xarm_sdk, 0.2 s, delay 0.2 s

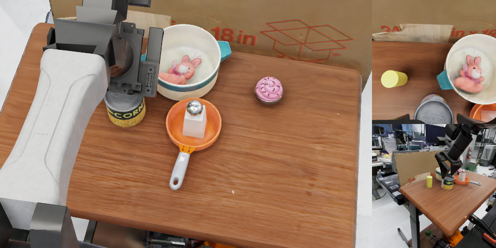R 555 72 71, 51 7 -86, 13 -99 0, 74. Camera 158 -144 798, 44 12 -89, 27 -96 0
arm.set_servo_cartesian([555.2, 72.0, 70.8, 179.8, -30.9, 7.7])
arm.set_gripper_position(850)

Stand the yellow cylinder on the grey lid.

arm.set_servo_cartesian([538.3, 70.1, 101.2, 179.7, -30.5, 7.7])
